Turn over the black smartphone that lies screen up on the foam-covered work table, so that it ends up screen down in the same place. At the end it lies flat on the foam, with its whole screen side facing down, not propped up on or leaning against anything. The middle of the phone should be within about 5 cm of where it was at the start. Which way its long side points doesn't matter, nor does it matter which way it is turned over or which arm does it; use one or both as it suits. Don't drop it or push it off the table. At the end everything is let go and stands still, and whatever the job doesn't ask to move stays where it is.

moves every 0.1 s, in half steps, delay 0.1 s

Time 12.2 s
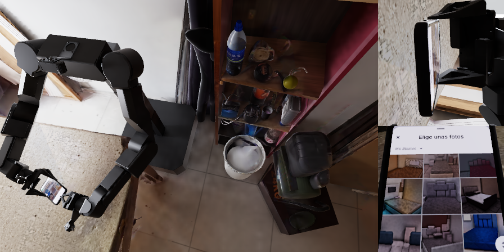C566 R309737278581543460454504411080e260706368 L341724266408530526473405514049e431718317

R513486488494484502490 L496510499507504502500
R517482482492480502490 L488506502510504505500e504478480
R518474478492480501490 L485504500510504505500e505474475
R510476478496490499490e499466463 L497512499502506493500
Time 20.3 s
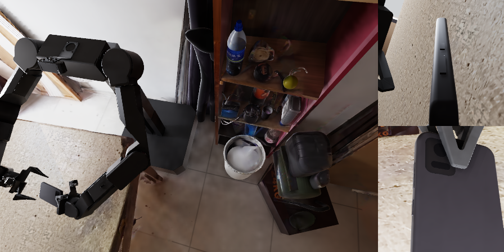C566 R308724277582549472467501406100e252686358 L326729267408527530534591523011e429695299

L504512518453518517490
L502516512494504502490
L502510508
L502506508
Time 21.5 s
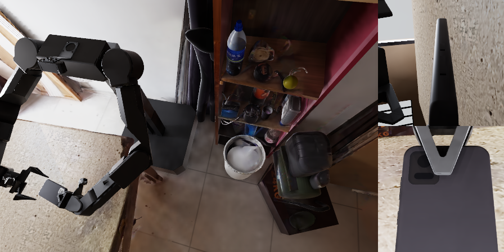C566 R308724277582549472467501405100e253686358 L327730270409527532525596491011e430697300

hold
R501518496
R501534491502502499500
R501534489
R504534492
R502534499
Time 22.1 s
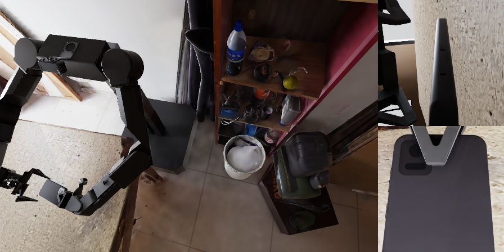C566 R308728275582550472467499405100e254687357 L327730270409527532525596491011e430697300

R501530502
R502526499
R504524499e505502494
R504524499e505500494
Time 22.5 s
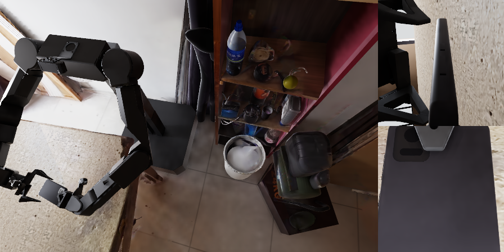C566 R308732275582549471467500406100e255688356 L327730270409527532525596491011e430697300

R500530506
R496520499
R500514500
R502512499
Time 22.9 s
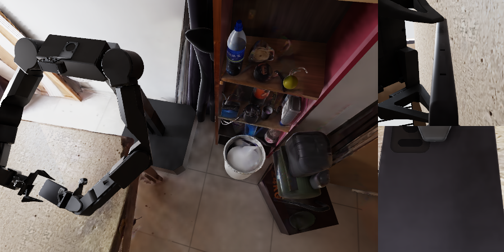C566 R309735275582549471467500406100e255688356 L327730270409527532525596491011e430697300

R504508501
R503508501
R503508501502502499461
R502508499502502499461
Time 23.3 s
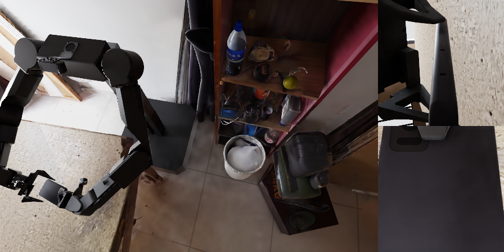C566 R309735275582550471467500406093e256688356 L327730270409527532525596491011e430697300

R503504501501500497474
R500502500501500497482
R500502500500500500482
R499502498500502500482 L499498503
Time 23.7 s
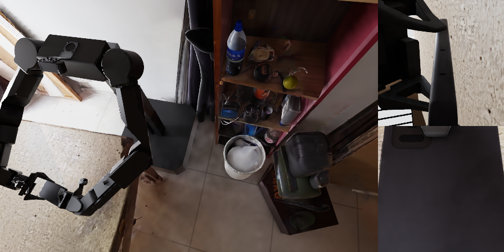C566 R309736275582550472467501406080e256689355 L327731269409527531526596491011e430697300

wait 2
L497498503
L497498503
L497498503
L498498501
L498498501500502500540
L498498501500502500540
L501502496500498500532
R500492500 L503504495502498499512
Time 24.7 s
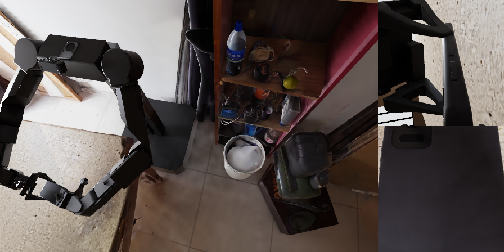C566 R309737275581551471465501406080e256689356 L327730270409527533525596491043e431697300

R500492500 L501502497
R500494500
R499494498
R474502510500506500490 L524494490
R446508521501512502490 L548488481
R437512526503512503490 L554488477
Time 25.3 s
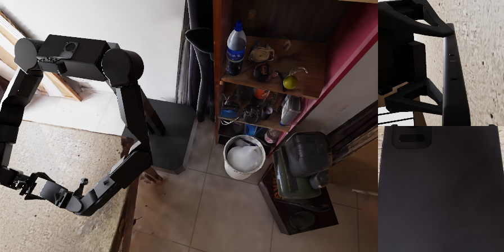C566 R309737275582550471465502406080e256689356 L327730270409526533524597492049e431697300

R436516529506522505490 L568482468
R445508524503530503490 L566470471
R463502529501518502490 L549472476
R458506534503520503490 L550472474
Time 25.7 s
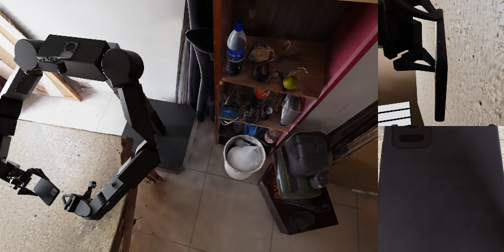C566 R296740279574553460451503413080e250689366 L339729267410526534526596493049e439695301

R455502525503528503490 L558472478
R466496525501518504490 L552476477
R456506533504522505490 L529482478496496501500
R451504530503532503490 L505486494
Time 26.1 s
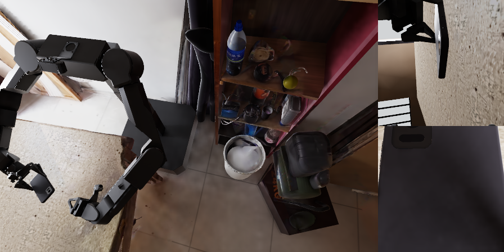C566 R286743285564558449435505424080e245689379 L349726262409527532526596493049e445692301

R442506541506534505490 L499490498
R437514545506534506490 L497490499
R443510539504532507490 L497490499
R447508538506532505490 L497490499
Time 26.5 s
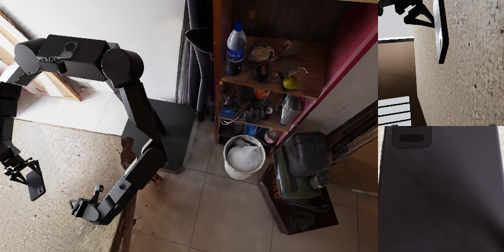C566 R273747291546563437417505445080e241687391 L350726262409527532526596492049e446692301

R444510536506532505490 L499490498
R444516536506534506490 L497492499
R446522536506534506490 L500496500
R458520532504528505490
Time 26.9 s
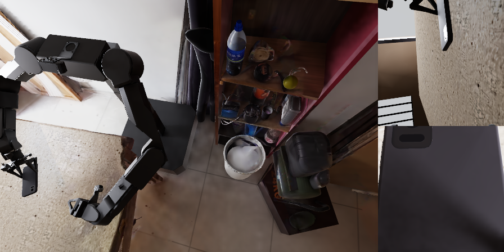C566 R260752298525568431405503469080e240686400 L350725261409527532525596492049e446692301

R473512521503518503490
R483512512503516503490
R483514507501516504490
R492516507501514502490
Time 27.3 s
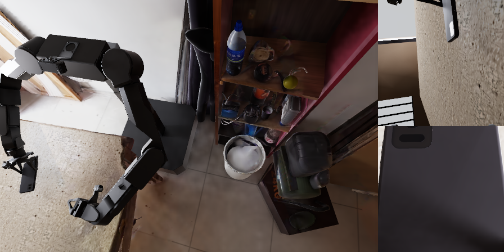C566 R254757302511571430401501485080e240686403 L350724261409527532525596492049e446692301

R496518508500510500490e509522510
R503512501500508500490
R501506497498506501490
R501506497
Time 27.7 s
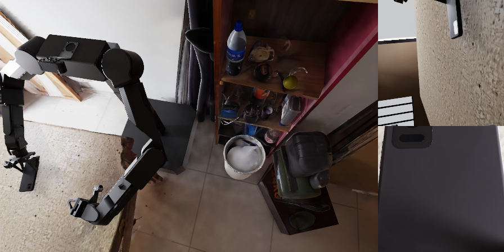C566 R252760304505572431400501493080e241689405 L350724261409527532525596492049e446692301

R501506496
R501514497
R497518499
R496512501
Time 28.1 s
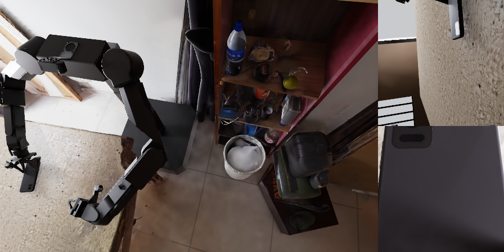C566 R252761303505571429400501493080e241690404 L350724261409527532525596492049e446692301

R499508503
R501504502
R501504502
R501504502
R501504502
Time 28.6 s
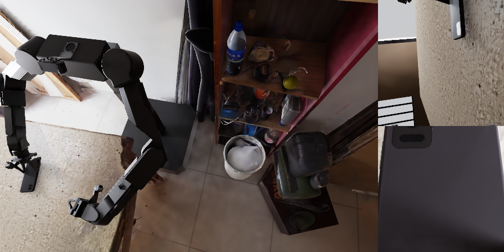C566 R252762303505571429400501494080e242691404 L350724261409527532525596492049e446692301

hold
hold
hold
R498506501
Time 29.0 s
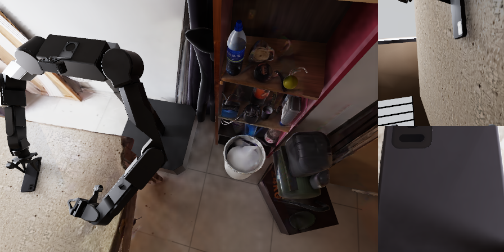C566 R252763303505571430400500493080e242691404 L350724261409527532525596492049e446692301

R500510500
R500514500
R500514500
R498516501
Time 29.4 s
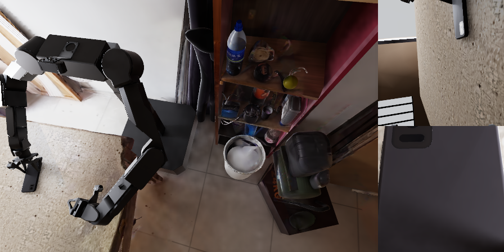C566 R252764303505571429400500493080e242692404 L350724261409527532525596492049e446692301

R500500500
R500500500500500500490
hold
hold
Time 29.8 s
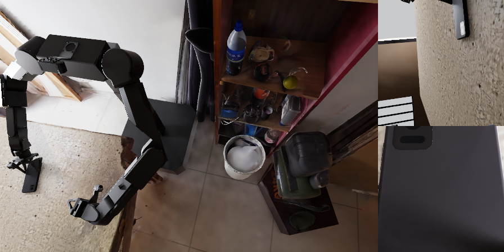C566 R252764303505570429400500493080e242692404 L350724261409527532525596492049e446692301

R498502501500500500522
R498502501500500500522
R499502503500500500518
hold
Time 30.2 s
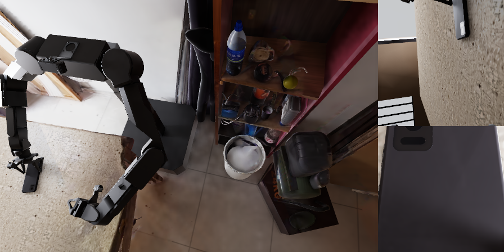C566 R252764303505570429400500493098e242692404 L350724261409527532525596492049e446692301

hold
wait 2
R499458509
R499416517
R500380525
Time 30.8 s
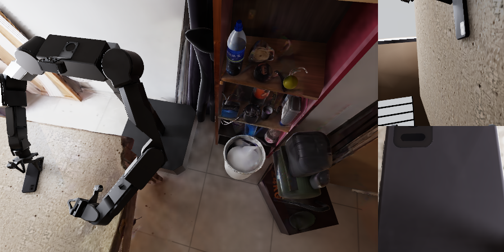C566 R252762304505571430400500494099e241690405 L350724261409527532525596492049e446692301

R500374525
R512426517
R518470505
R517496501
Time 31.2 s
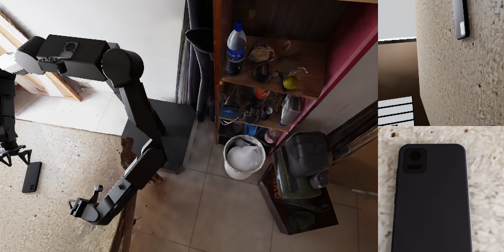C566 R249744308504570429400498493099e237677412 L350724261409527532525596492049e446692301

R515500502
R513500500
R511498501
R510498499
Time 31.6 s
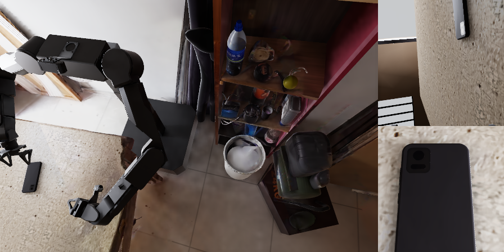C566 R250744308504570429400499493099e237677412 L350724261409527532525596492049e446692301

R506498498
hold
hold
hold
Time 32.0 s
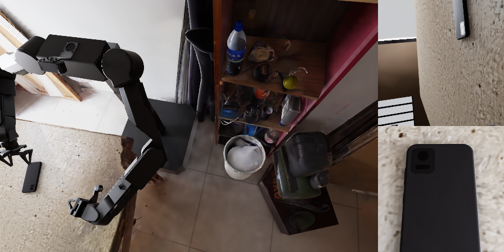C566 R251744308505570429400499493099e237677412 L350724261409527532525596492049e446692301

hold
hold
hold
hold
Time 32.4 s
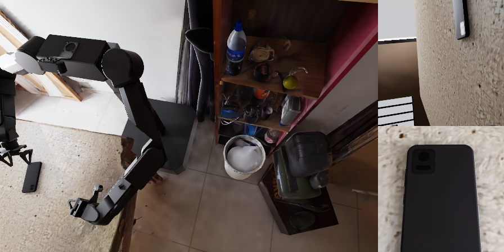C566 R251744308505570429400500493099e237677412 L350724261409527532525596492049e446692301

hold
hold
hold
hold
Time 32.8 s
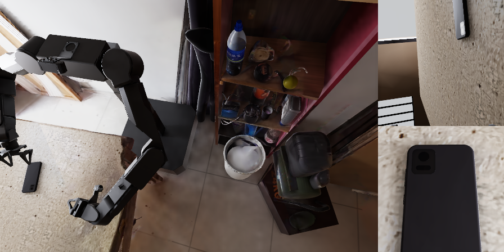C566 R251744308505570429400500493099e237677412 L350724261409527532525596492049e446692301

hold
hold
hold
hold
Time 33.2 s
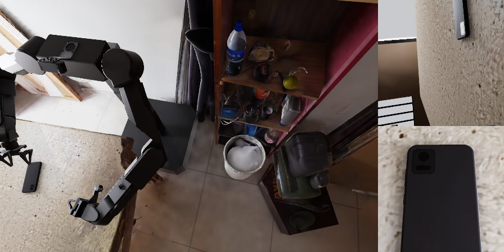C566 R251744308505570429400500493099e237677412 L350724261409527532525596492049e446692301

done
